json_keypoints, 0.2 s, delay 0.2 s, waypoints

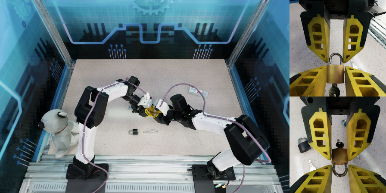R 273 -34 94, 33 70 -64, 90 -43 0, 20. L 286 -6 94, -38 -78 -50, -91 42 2, 23. Camera -166 19 938, 55 1 -83, 1 -100 -1
{"right": {"points": [233.0, -117.9, 170.0, 254.9, -25.6, 93.8, 290.7, -42.6, 93.8]}, "left": {"points": [331.1, 87.6, 153.8, 266.2, 3.2, 94.3, 305.6, -15.3, 93.5]}}

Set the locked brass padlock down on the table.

{"right": {"points": [233.9, -117.0, 170.6, 264.7, -28.8, 94.7, 282.8, -37.4, 94.6]}, "left": {"points": [331.7, 87.6, 153.2, 261.9, 5.4, 93.7, 311.9, -17.6, 92.4]}}
